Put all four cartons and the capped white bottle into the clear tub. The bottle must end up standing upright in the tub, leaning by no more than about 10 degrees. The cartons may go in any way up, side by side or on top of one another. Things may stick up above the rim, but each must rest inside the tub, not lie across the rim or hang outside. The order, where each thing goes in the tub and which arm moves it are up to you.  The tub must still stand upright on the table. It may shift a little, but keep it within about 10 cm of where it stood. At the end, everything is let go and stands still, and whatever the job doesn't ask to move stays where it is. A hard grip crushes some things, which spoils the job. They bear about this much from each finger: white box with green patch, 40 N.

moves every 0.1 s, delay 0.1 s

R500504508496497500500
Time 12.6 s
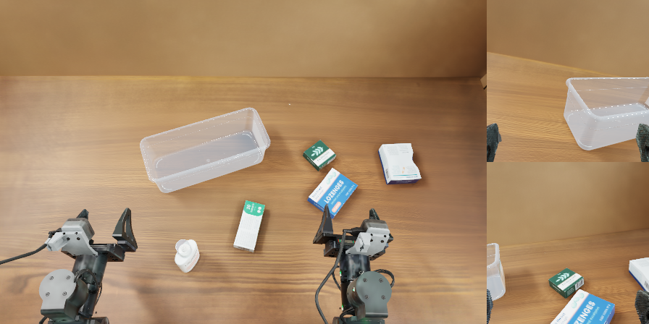C561 R559676318506504600599513493093 L433678317507507599597476495093

R501508516492493499500
R500516527486488498500
R495514533484482498500
R491507538485478496500
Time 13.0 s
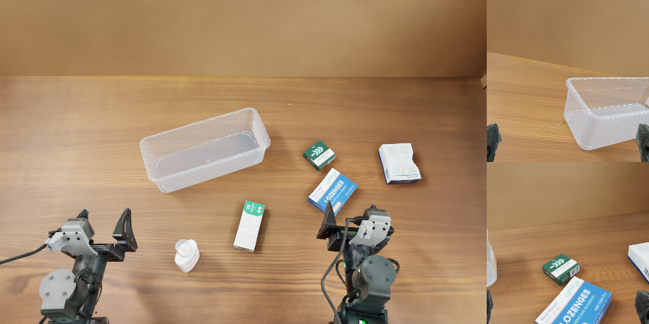C561 R562683323504518598599513494093 L433678317507507599597476495093

R490501540487476495500
R491499541489476493500
R493499542490476492500
R495500542491477491500
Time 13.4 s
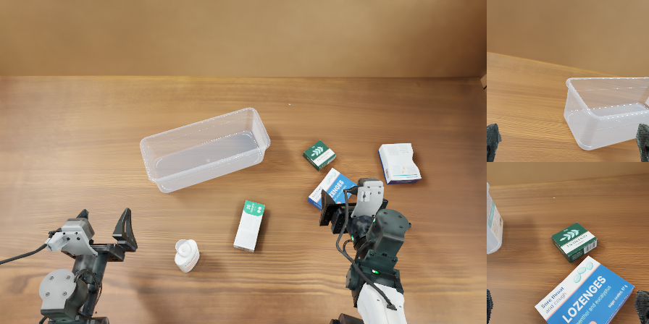C561 R561692335484542589598515510093 L433678317507507599597476495093

R497501543491478490500
R499502543492478489500
R500502545493478488500
R499496533499484490500
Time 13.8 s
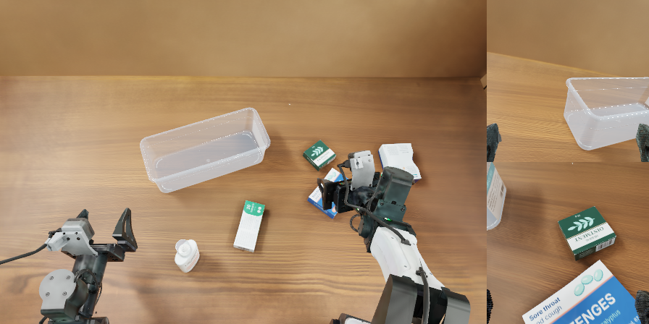C561 R560699347470561573595515527093 L433678317507507599597476495093

R499498533499484489500
R498503535495483489500
R498501532498486491500
R499501531499486490500
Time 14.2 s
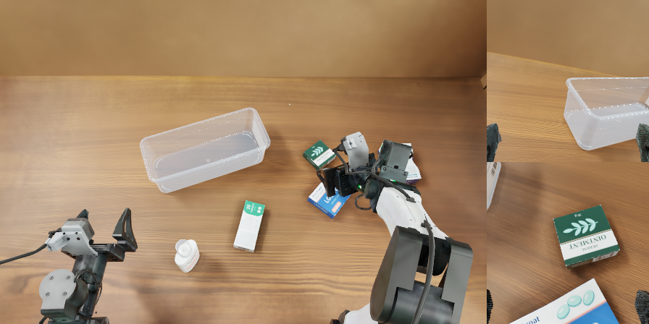C561 R561703356464571561591512539093 L433678317507507599597476495093

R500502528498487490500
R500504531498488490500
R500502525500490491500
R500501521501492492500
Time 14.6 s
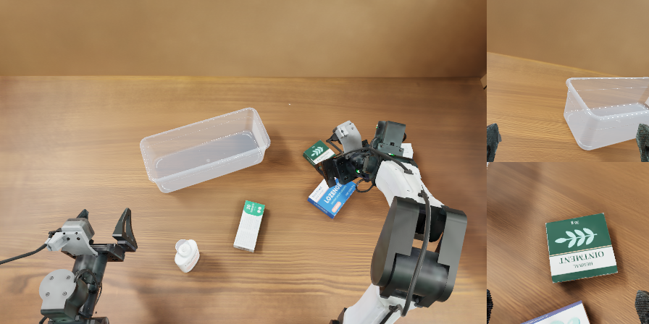C561 R561707362463578550587510549093 L433678317507507599597476495093

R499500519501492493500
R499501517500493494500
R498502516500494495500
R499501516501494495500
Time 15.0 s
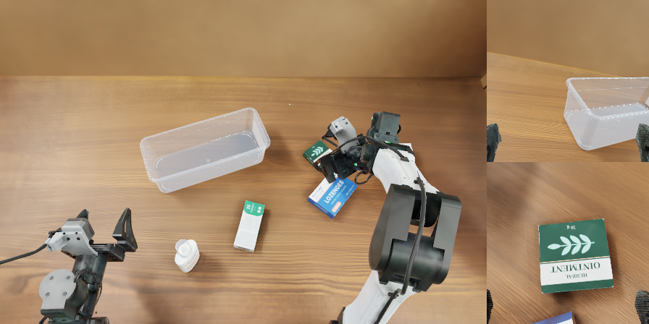C561 R561709366464582545584507554093 L433678317507507599597476495093

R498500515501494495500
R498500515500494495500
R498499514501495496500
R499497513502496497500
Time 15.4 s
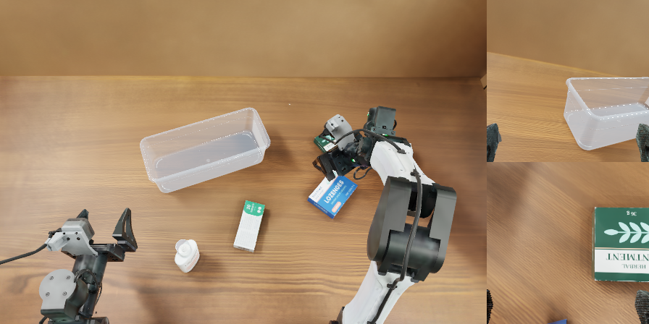C561 R561711368465584541582506557093 L433678317507507599597476495093

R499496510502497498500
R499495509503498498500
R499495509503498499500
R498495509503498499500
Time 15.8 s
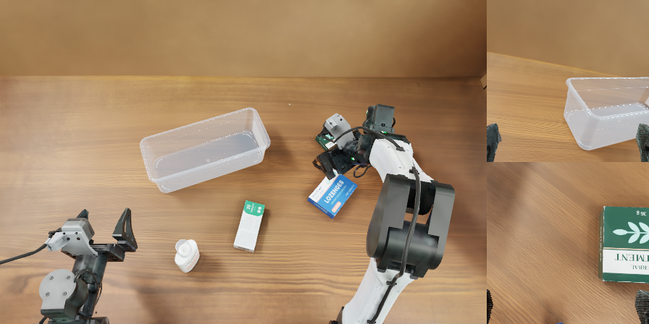C561 R561711369465585540581506558093 L433678317507507599597476495093

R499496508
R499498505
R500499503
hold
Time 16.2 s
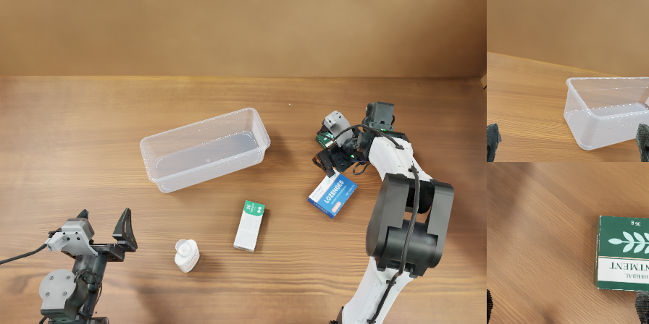C561 R561710370466584541580504559093 L433678317507507599597476495093

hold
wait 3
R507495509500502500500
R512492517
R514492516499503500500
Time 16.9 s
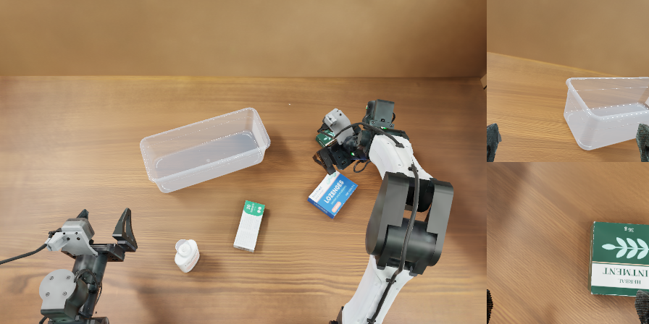C561 R561709373466584542580503559093 L433678317507507599597476495093

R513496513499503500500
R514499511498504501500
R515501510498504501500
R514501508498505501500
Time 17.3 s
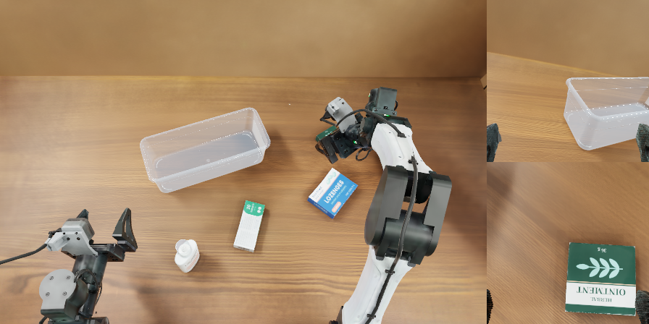C561 R563707379466584543581502559093 L433678317507507599597476495093

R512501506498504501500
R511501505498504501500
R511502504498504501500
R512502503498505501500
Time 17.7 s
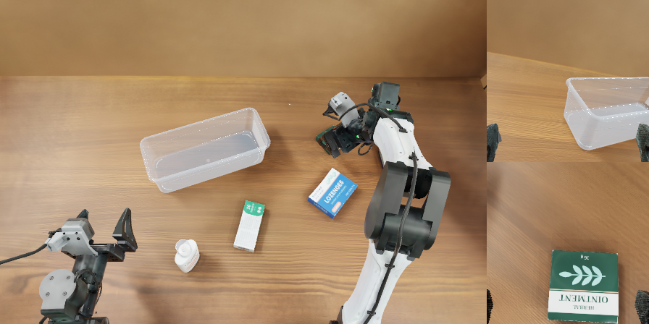C561 R565707383467583544581502558093 L433678317507507599597476495093

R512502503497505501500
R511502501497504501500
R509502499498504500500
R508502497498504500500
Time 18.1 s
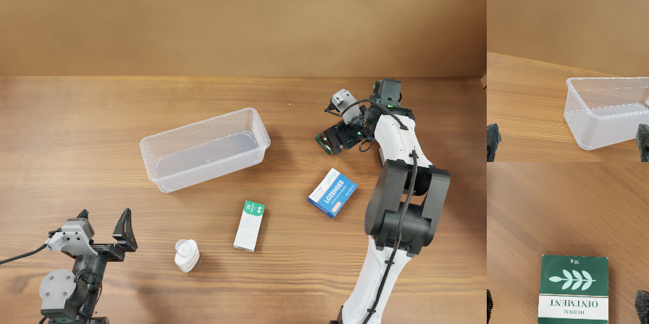C561 R566707385467583544582502557093 L433678317507507599597476495093

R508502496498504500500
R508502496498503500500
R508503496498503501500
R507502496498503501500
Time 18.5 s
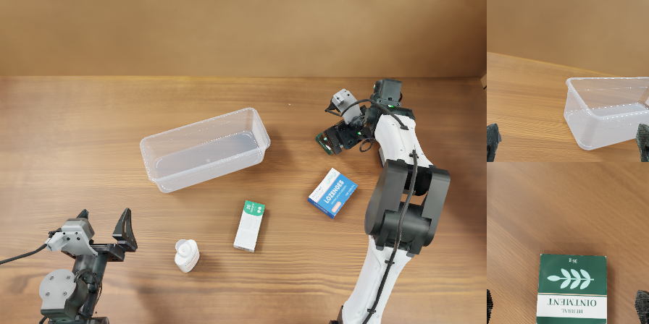C561 R567707385467584544582502557093 L433678317507507599597476495093

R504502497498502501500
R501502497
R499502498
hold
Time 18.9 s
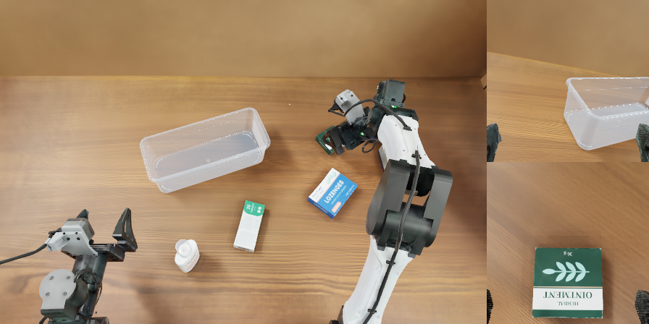C561 R568707384468584544584503555093 L433678317507507599597476495093

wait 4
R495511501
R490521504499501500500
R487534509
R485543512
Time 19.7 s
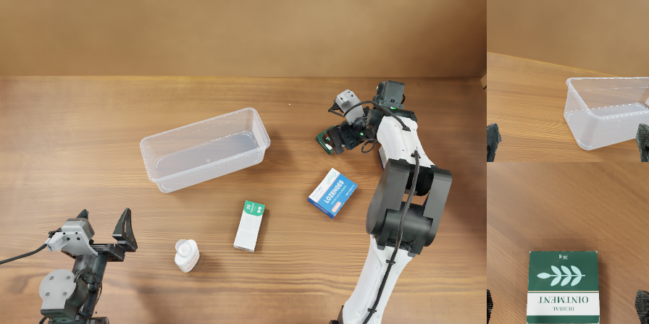C561 R569709385469583546584502554093 L433678317507507599597476495093

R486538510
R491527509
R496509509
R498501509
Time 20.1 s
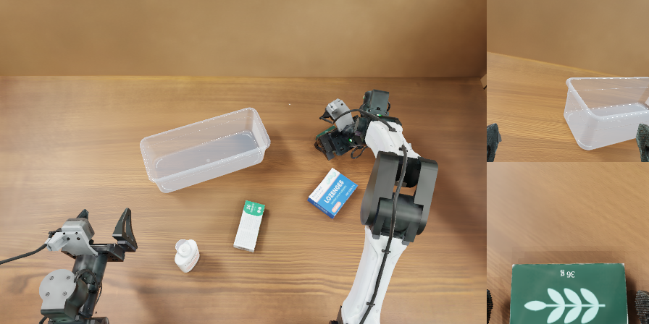C561 R566721387468585542585505553093 L433678317507507599597476495093

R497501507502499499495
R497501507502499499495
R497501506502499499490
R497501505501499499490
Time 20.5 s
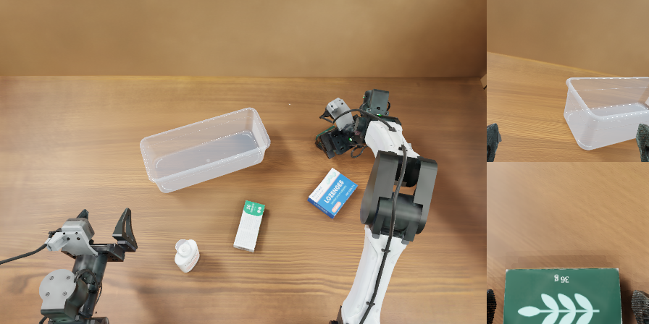C561 R566721388469584544585504553085 L433678317507507599597476495093

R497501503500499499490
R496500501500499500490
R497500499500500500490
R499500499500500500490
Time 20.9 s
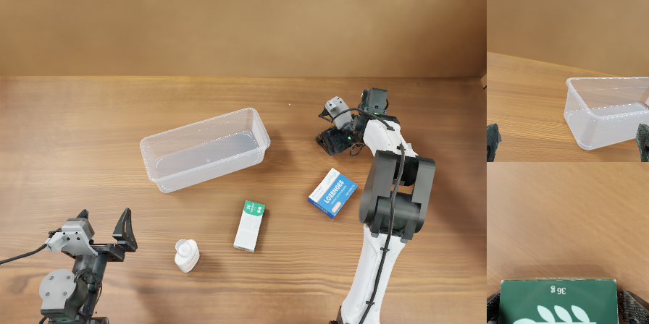C561 R566721390469584544584503554071 L433678317507507599597476495093

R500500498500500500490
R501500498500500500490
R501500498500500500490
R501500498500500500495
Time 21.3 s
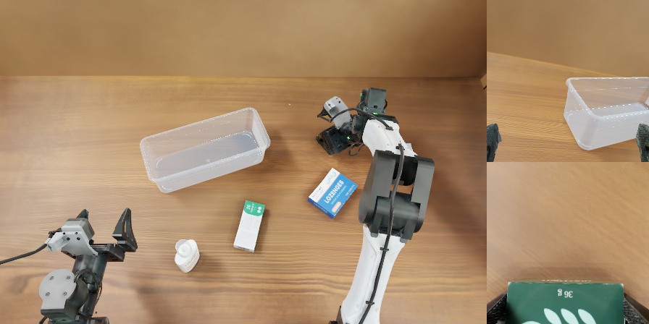C561 R565721390469584544584503554064 L433678317507507599597476495093

R501501498500500500495
R502484503502500500495
R503468507505500499505
R501457506505501499500
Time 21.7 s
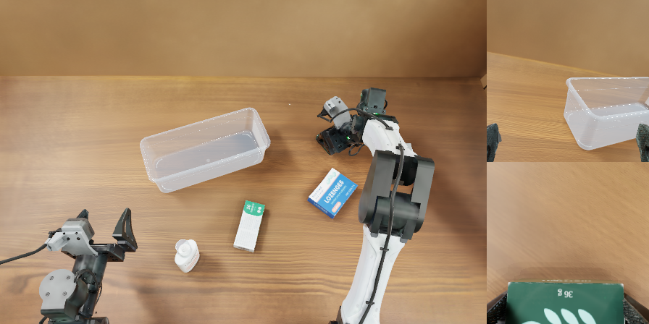C561 R565721390469584544584503554064 L433678317507507599597476495093

R500446506505502499500
R494431506505503499500
R488418508507504499500
R489426512509503499500
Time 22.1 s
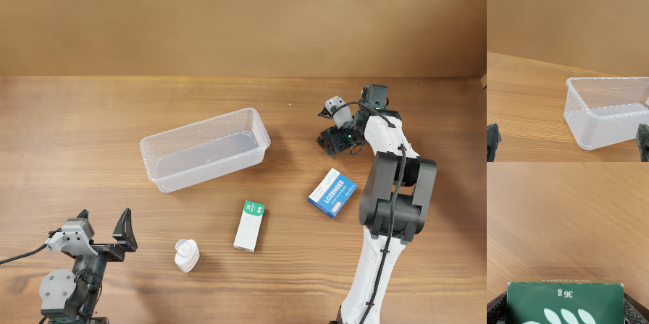C561 R564716386469587538585508552064 L433678317507507599597476495093

R479428510509503499500
R471433504507505499500
R457433499506506499500
R448427500508506500500
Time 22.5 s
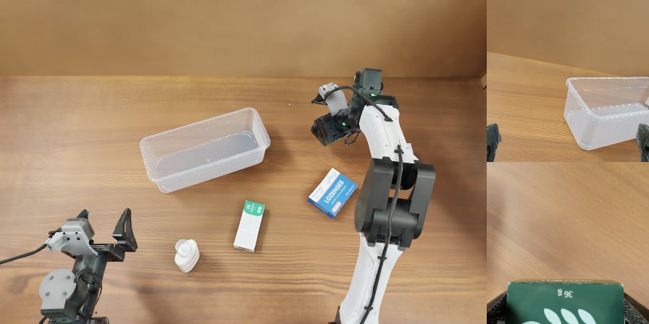C561 R556704386471587539586507550064 L433678317507507599597476495093

R465438502508505500500
R472447503508506500500
R473455501507507500500
R469457499507507500500
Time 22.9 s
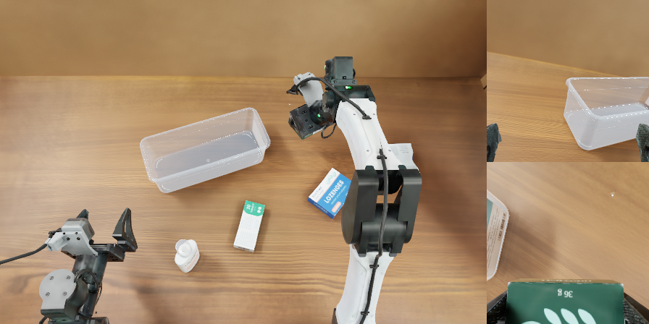C561 R542694385472587540587506548064 L433678317507507599597476495093

R474457499507505500500
R471458498507505500500
R470461498507505500500
R466460498508506500500
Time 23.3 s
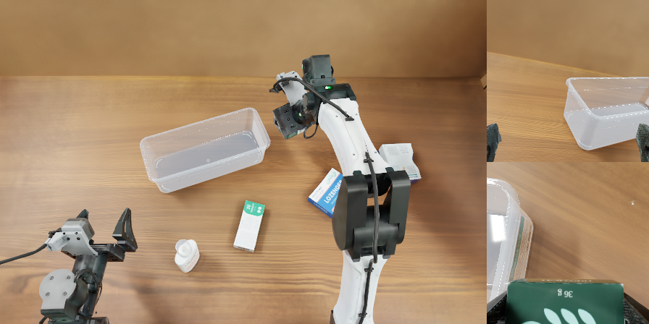C561 R531692383475588540589505545064 L433678317507507599597476495093

R473460500508505501500
R472460500509505501500
R469461501509506501500
R465461500509507501500
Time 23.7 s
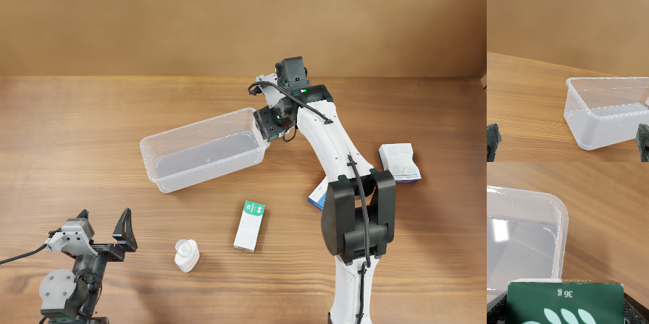C561 R520691381477589540590504543064 L433678317507507599597476495093

R472461502509505502500
R471465502509505503500
R469469502508506502500
R464471502508507502500
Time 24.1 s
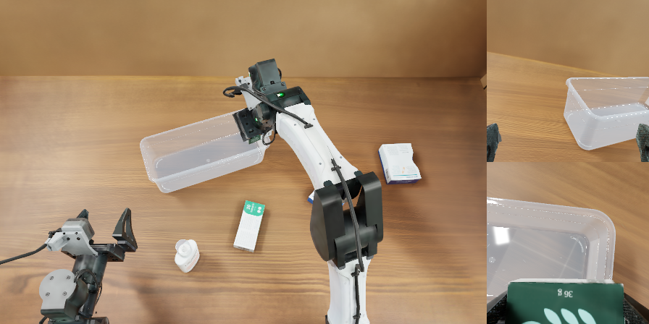C561 R509689379477588541591504542064 L433678317507507599597476495093

R471472503507505502500
R470482501505505501500
R469491502504506501500
R465497501503507500500
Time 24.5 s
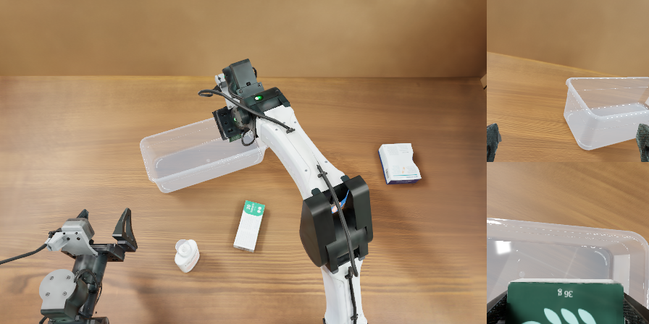C561 R498685378477586546592503540064 L433678317507507599597476495093

R472496501503505500500
R471495501503505501500
R471494502504506501500
R470495503504507501500
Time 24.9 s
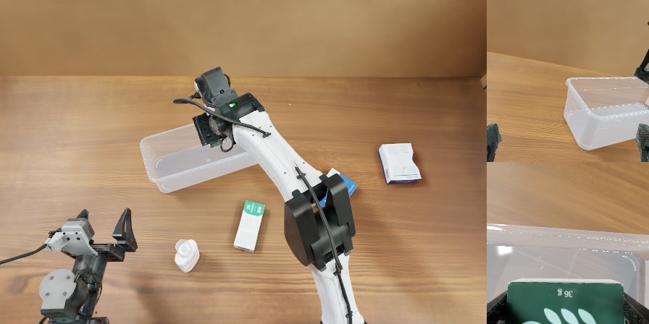C561 R487688376479586546592503538064 L433678317507507599597476495093

R473496501503506500500
R478497501503505500500
R484496504504505501500
R488495505504505501500
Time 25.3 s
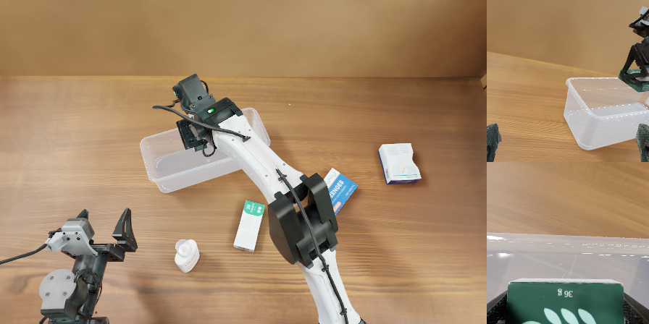C561 R478691375481587546594502535064 L433678317507507599597476495093

R488494506504504501500
R488492506505503502500
R489492506505503502500
R490492505504503501500
